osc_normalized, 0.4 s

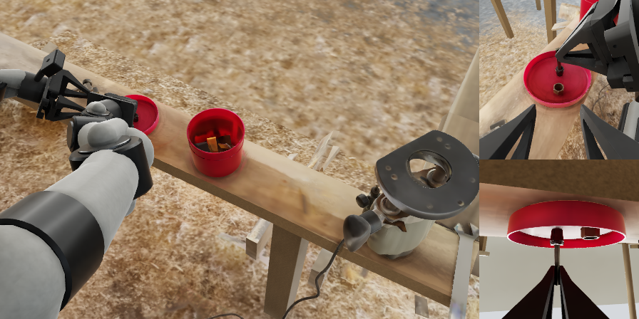R 538 177 55, 78 11 -62, -15 99 -2, 6. L 499 262 59, 44 -77 -47, -87 -50 1, 47. Camera -14 -384 921, 51 27 -82, 47 -88 0

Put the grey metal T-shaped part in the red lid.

[0.003, 0.003, -0.015, -0.001, -0.001, 0.009, 0.33, 0.000, 0.000, 0.000, 0.000, 0.000, 0.000, -0.08]
